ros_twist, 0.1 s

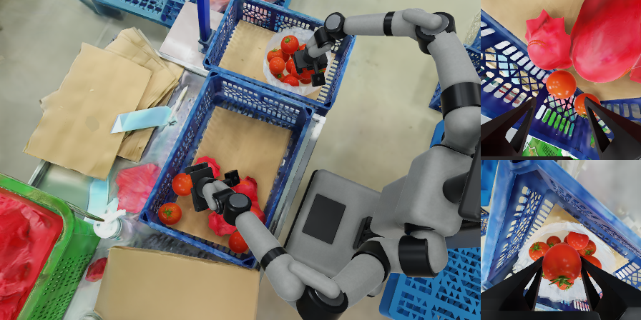R 411 -369 193, -3 2 -100, 81 58 -2, 60. L 582 191 331, 56 -1 -83, -56 73 -38, 82. Camera 366 327 1448, 10 -23 -97, -92 -40 0

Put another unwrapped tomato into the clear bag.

right_twist: {linear: {x: -0.001, y: 0.004, z: -0.005}, angular: {x: 0.00, y: 0.00, z: 0.00}}
right_gripper: {position: 0.057}
left_twist: {linear: {x: 0.000, y: 0.000, z: 0.000}, angular: {x: 0.00, y: 0.00, z: 0.00}}
left_gripper: {position: 0.084}
